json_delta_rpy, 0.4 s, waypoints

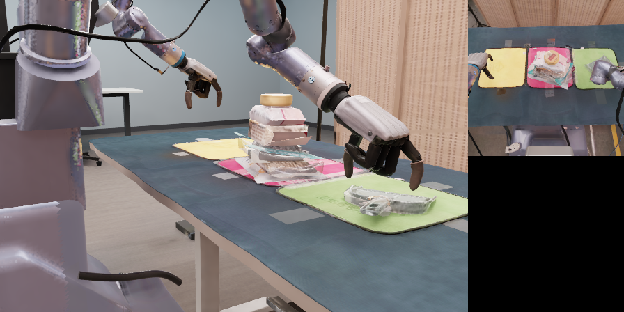R 435 -385 69, 54 18 -83, 31 -95 0, 97, tips -44 66 134, -52 153 134, -60 81 103, -62 71 73, -74 69 56. L 440 300 139, 8 -32 -94, 97 25 0, 97, tips 4 60 143, 14 147 150, 30 78 108, 41 74 87, 54 72 71. Camera -102 -858 246, 48 85 -20, 87 -49 0

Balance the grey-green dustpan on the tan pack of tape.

{"right": {"position": {"x": 0.0, "y": -0.2, "z": 0.0}, "grip": 1.00, "index": {"index_x": -0.1, "index_y": -0.8, "index_z": 0.2}, "middle": {"middle_x": 0.1, "middle_y": 0.0, "middle_z": -0.1}}, "left": {"position": {"x": -1.2, "y": 6.4, "z": -2.0}, "rotation": {"roll": -0.5, "pitch": 0.0, "yaw": 0.4}, "grip": 1.00, "thumb": {"thumb_x": 0.0, "thumb_y": 0.3, "thumb_z": -0.1}, "index": {"index_x": 0.1, "index_y": -0.3, "index_z": 0.1}, "ring": {"ring_x": 0.0, "ring_y": 0.0, "ring_z": -0.1}}}
